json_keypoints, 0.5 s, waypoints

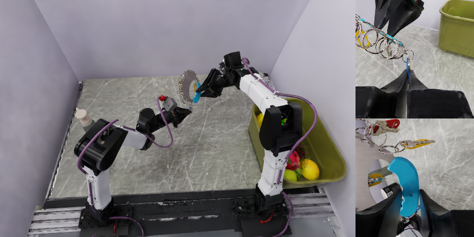R 467 -109 202, 45 61 -66, -20 -65 -73, 27. L 380 -43 176, 44 -89 11, -90 -43 3, 4. Camera -141 19 881, 57 -2 -82, -6 -100 -2
{"right": {"points": [413.7, -181.9, 280.6, 471.8, -93.5, 219.2, 462.5, -124.2, 184.5]}, "left": {"points": [327.6, 64.1, 162.8, 369.1, -48.3, 176.1, 390.5, -38.0, 175.4]}}

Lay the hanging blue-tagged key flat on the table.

{"right": {"points": [404.4, -153.7, 248.4, 444.5, -94.0, 151.8, 440.5, -110.9, 141.8]}, "left": {"points": [274.9, 47.4, 122.3, 341.8, -52.7, 121.6, 357.4, -40.3, 119.9]}}
